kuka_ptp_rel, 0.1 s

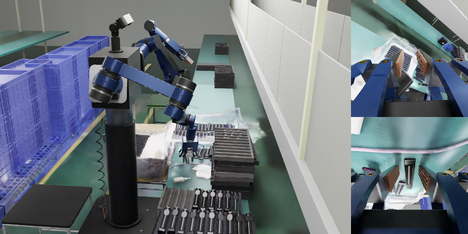R joints -23 82 -81 -101 -37 -20, 302 55 15, -9 49 -87, -98 -19 0, 39. L joints -115 -77 -154 114 -151 154, 276 494 456, 76 -1 -65, 33 -86 40, 26. Camera 430 -1775 928, -10 93 -34, 99 11 0

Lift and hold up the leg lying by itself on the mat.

R: GRIP(40.2)
L: GRIP(27.3)
